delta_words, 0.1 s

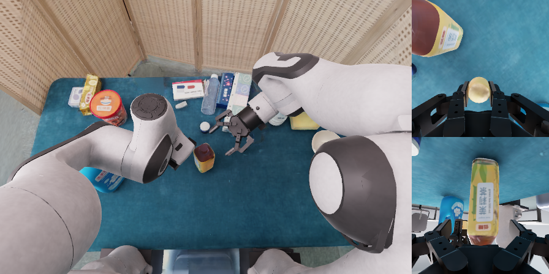R 49 704 255, -75 45 -49, 57 5 -82, 85. L -114 706 212, -2 100 0, -61 -2 -79, 28. Camera 849, 0 93 37, 100 -1 0

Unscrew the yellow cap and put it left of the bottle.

R right 11 up 8 away 18 tipaway 4 ccw 3 tipright 4 close 1 L left 9 down 48 away 4 cw 6 tipright 1 close 28
